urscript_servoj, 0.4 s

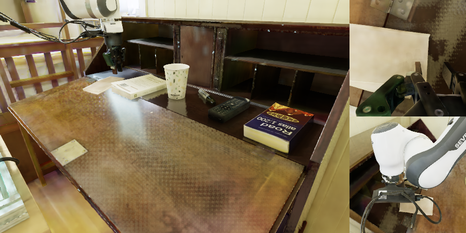R joints 2 30 20 -113 -17 142 100, 575 228 36, 1 1 -100, 91 40 2, 36. Camera 83 -642 289, 63 63 -45, 71 -71 -1
servoj([0.0288, 0.5209, 0.3536, -1.9671, -0.3030, 2.4763, 1.7409])
rq_move(152)

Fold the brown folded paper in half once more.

servoj([0.0267, 0.5195, 0.3552, -1.9433, -0.3027, 2.4351, 1.7356])
rq_move(150)
